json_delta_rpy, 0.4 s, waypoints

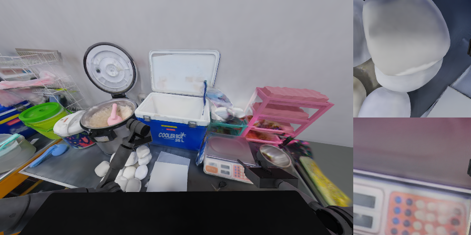R 407 -409 193, 81 -2 -59, -3 -100 0, 92. L 547 244 119, 20 10 -97, 40 -92 -1, 92. Base. Camera 139 -2 746, 77 -1 -64, -1 -100 0

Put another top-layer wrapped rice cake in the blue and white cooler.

{"right": {"position": {"x": 0.1, "y": -0.1, "z": 0.2}, "rotation": {"roll": -0.1, "pitch": -0.1, "yaw": 0.0}}, "left": {"position": {"x": 0.2, "y": -0.3, "z": -40.7}, "rotation": {"roll": 0.6, "pitch": -3.0, "yaw": 10.3}}}
